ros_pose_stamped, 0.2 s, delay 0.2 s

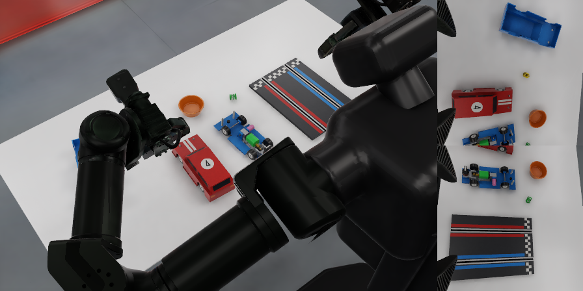R 383 -257 255, 37 21 -91, 8 -98 -19, 96. L 381 262 251, 36 -20 -91, -7 -98 19, 95. Camera -280 566 1170, 51 -36 -78, -59 -81 -1
right_pose: {position: {x: 0.3833, y: -0.2570, z: 0.2547}, orientation: {x: -0.976, y: -0.022, z: -0.190, w: 0.102}}
right_gripper: {position: 0.0956}
left_pose: {position: {x: 0.3809, y: 0.2620, z: 0.2511}, orientation: {x: 0.977, y: -0.019, z: 0.186, w: 0.099}}
left_gripper: {position: 0.0947}

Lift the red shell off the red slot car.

right_pose: {position: {x: 0.3834, y: -0.2568, z: 0.2547}, orientation: {x: -0.976, y: -0.023, z: -0.190, w: 0.102}}
left_pose: {position: {x: 0.3870, y: 0.2238, z: 0.2103}, orientation: {x: 0.986, y: -0.020, z: 0.146, w: 0.077}}
left_gripper: {position: 0.0838}
